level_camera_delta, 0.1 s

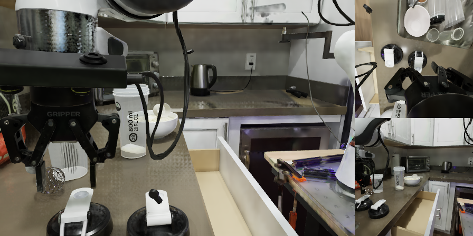R -151 175 316, -5 100 -1, -97 -5 -25, 62. Camera 270, 0 25 97, 100 0 0

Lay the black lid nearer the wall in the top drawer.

R506518499501499494499
